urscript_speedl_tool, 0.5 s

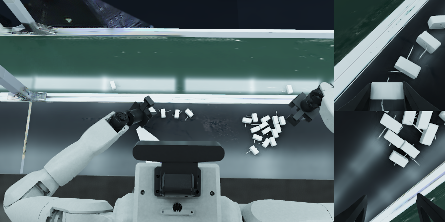R 540 1199 386, -3 100 -3, -67 0 74, 60. L -84 1277 427, 58 67 45, 61 0 -79, 38. Camera 1327, -1 95 32, 100 1 0

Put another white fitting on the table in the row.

speedl(in_tool([0.000, 0.000, 0.000, 0.00, 0.00, 0.00]), a=5) # right
rq_move(83) # right
speedl(in_tool([-0.033, 0.002, 0.025, 0.00, 0.00, 0.00]), a=5) # left
rq_move(254) # left
